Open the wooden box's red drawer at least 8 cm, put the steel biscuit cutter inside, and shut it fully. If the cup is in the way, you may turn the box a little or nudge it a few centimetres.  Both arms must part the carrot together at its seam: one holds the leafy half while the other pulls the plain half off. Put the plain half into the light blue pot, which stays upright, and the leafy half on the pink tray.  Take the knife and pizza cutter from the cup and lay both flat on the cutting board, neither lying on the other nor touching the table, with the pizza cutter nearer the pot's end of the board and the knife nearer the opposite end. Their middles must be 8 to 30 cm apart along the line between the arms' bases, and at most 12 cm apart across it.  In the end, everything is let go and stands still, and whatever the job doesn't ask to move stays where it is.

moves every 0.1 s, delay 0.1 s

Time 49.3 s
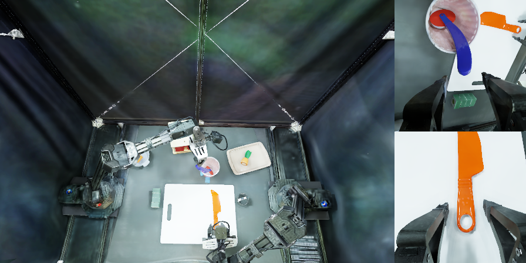C565 R528777260498565576600495507043 L507737325510593466526464410045

R501488498 L504526488501497500500
R501476496 L503522492
R504463497499494499500 L502517494
R506455498497489499500 L502515495
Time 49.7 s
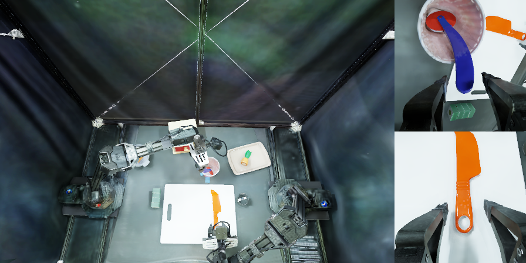C565 R529773260498564577600494508044 L508746321512594467530465411045

R507464501497490499500 L501511496
R510473507497487497496 L500507498
R513479511497483496500 L500504500
R514480513496479496500 L500503500
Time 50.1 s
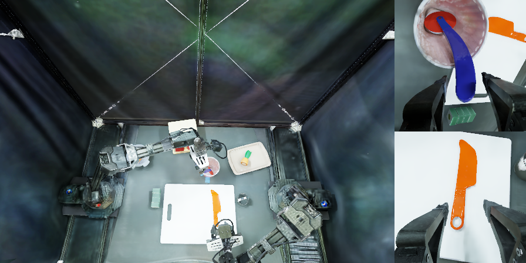C565 R531762260490567573597491522042 L509749320512594467530465411045

R515482513496478496500 L500502500
R515484514496479495500 L500502500500500500460
R516486514496479495500 L500502499500500500460
R516487514496479495500 L500502500500500500469
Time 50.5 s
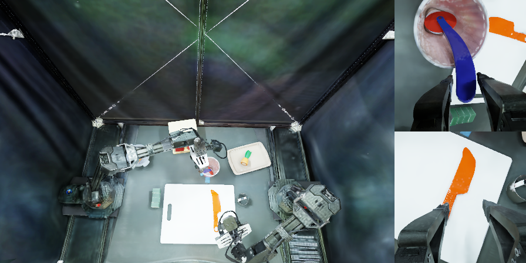C565 R536756265476572565588487546041 L509749320512594467530465411029

R516488514496479495500 L500501500500501500475
R516490515497479495500 L500501499500501500475
R516491517497480495500 L500501499500500500475
R517494518496481495500 L497490500501500498490
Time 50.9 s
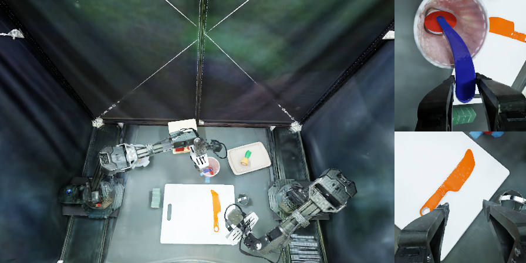C565 R542751268464577553571485569041 L509749320512594467530465411026

R517496518496481495500 L495479498501500496490
R517497517496481495500 L492467498502500493490
R517498517496481494500 L491462497503500490490
R518501516496481494500 L488460497504500486490
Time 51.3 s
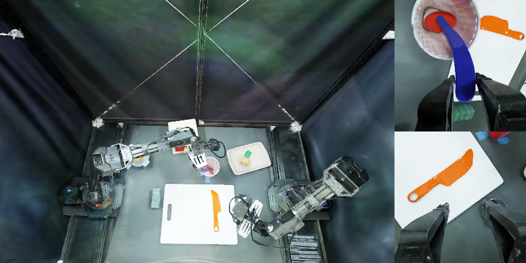C565 R547748273457582539550485586041 L507742319517594469528465411026

R518502516496481494500 L485460498504500483490
R512503511497489496500 L490473499503499487490
R513504510497489496500 L490479500503498486490
R516506511497484494500 L488482500504498484490
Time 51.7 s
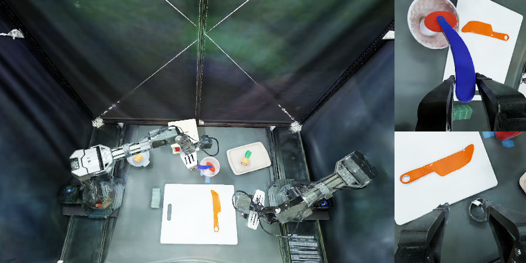C565 R553747277455585526530486595041 L502730317533590473521465409026

R518506514496482494500 L489486493508493484490
R518506515495483494500 L491496485510488486490
R519507514495483494500 L495508475511486490490
R519507514495483494500 L498515467512485494490
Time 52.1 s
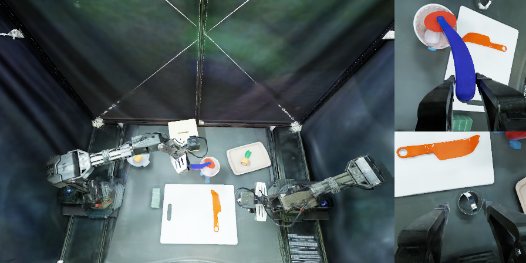C565 R559747282456589512504488599041 L497726313551585486524470408026

R519506513494483494500 L499519467512484496490
R519507512494484494500 L499519468514484496490
R516507509494487494500 L499519470515485496490
R513507507494490494500 L499519471515486496490
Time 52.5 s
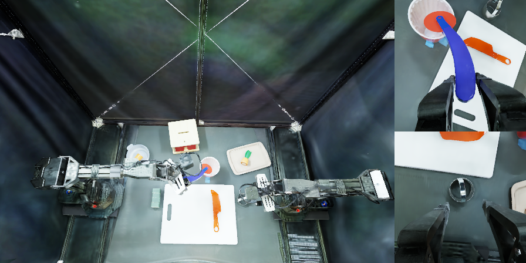C565 R566748287460592499479492597041 L495731300556582509544480413026

R507505503495495496500 L498519471516486496490
R502504500496499498500 L499520472516485497490
R500504498 L499523471517485499490
R499504499 L498525471517484499490
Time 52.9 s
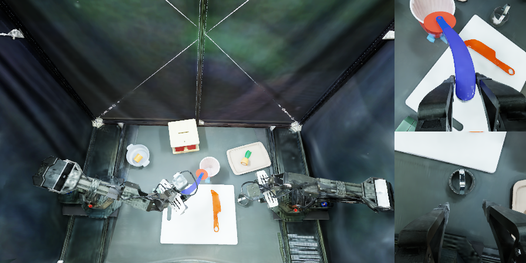C565 R569748288463593493472496596041 L494736288556576533561489421026

R499504500 L500524471516484498490
R499504500 L501524471515485497490
R500504500 L502518480512490497490
R500503500 L502521482510491498490
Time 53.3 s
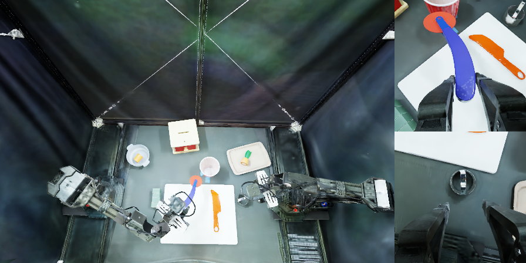C565 R569748288463593492472497596041 L492745276550568554574499433026

L503526481510490497490
L502530479510488497490
L500533478510490498490
L501535480508492498490
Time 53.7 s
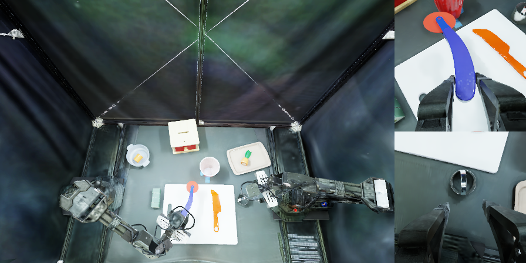C565 R569749288464593492472498596041 L491754268544561566583502444026

L501536483508492498490
L502525489506494498490
L502522492505495498490
L502522492504496498490
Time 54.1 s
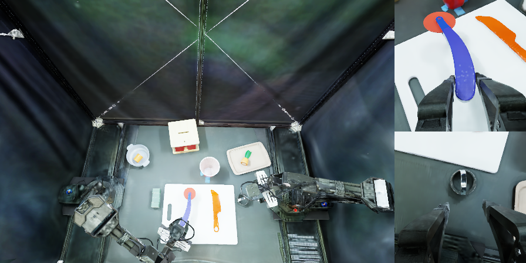C565 R569749288464593492472498596041 L490765262539555573587504451026

L501523493504496499490
L500519493504497499490
L501511497503498499490
L501510499503498499490
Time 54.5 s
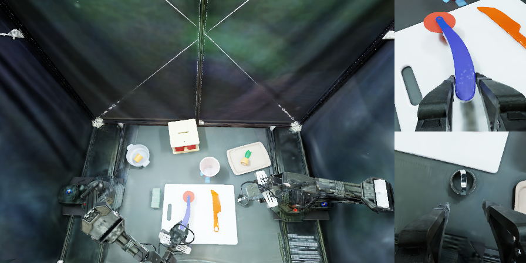C565 R569749288464593492472498596041 L490772259537553576589505454026

L502510500
L502511501
L502510500
L502510500
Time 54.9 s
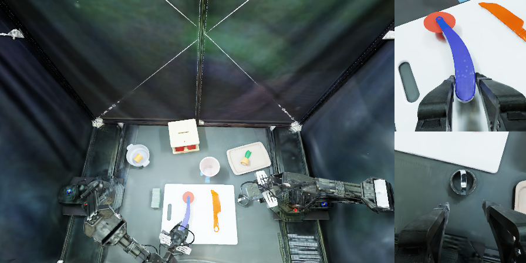C565 R569749288464593492472498596041 L490775259536552577589505455026

L502510500
L502509500
L502506500
L503503500
